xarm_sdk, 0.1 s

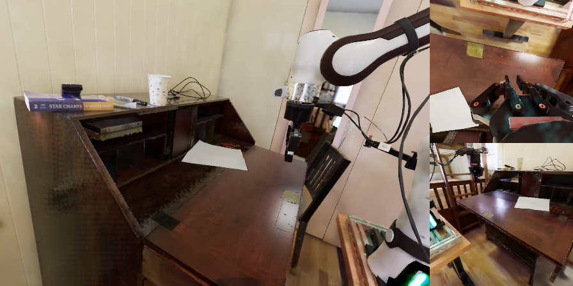R 344 -57 201, -7 1 -100, -13 99 2, 26. Camera 347 590 417, 33 -88 -33, -91 -40 15
arm.set_servo_cartesian([343.9, -57.4, 200.9, 179.1, -3.9, -172.3])
arm.set_gripper_position(252)

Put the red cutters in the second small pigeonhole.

arm.set_servo_cartesian([366.1, -93.6, 191.0, 179.3, -1.0, -171.8])
